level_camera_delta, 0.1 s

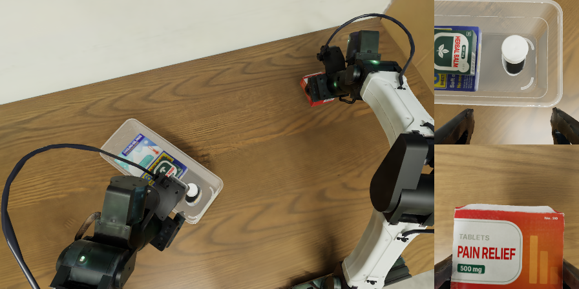R 293 678 447, -14 88 46, 96 0 28, 67. L -102 608 93, 28 86 44, 83 2 -56, 54. Camera 776, 0 93 37, 100 0 0

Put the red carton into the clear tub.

R467467481503495500460 L476497467501497499501
